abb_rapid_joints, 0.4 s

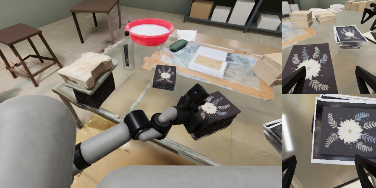R joints -9 136 -64 -110 73 -30 -37, 238 -522 140, 49 22 -84, 40 -92 -1, 88. L joints -7 39 -56 -140 16 23 -12, 345 -160 192, 24 -95 -17, -97 -25 0, 74. Torso joints 241. Base. Camera 65 60 561, 70 0 -71, 0 -100 0
T_ROB_R: MoveAbsJ [-8.7,135.8,-63.9,-109.9,73.2,-30.4,-36.7], vmax, fine, tool0;
T_ROB_R: g_MoveTo 87.7;
T_ROB_L: MoveAbsJ [-6.8,39.4,-55.5,-140.0,16.0,22.7,-12.3], vmax, fine, tool0;
T_ROB_L: g_MoveTo 74.4;
Set_torso [241.1];
Set_base [0.0,0.0,0.0];

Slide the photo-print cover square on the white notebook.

T_ROB_R: g_MoveTo 89.2;
T_ROB_L: g_MoveTo 75.5;
Set_base [-10.7,-16.7,-2.3];
